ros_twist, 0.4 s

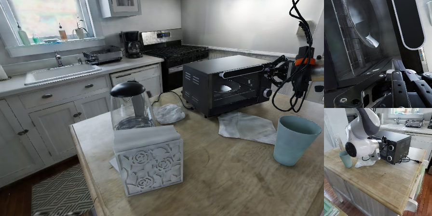R 563 -292 172, 97 -4 -26, 23 -35 91, 2. Camera 300 455 390, 71 -52 -48, -62 -78 -6

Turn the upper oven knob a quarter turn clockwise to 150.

twist: {linear: {x: -0.120, y: -0.038, z: 0.004}, angular: {x: -0.03, y: -0.13, z: -0.37}}
gripper: {position: 0.054}
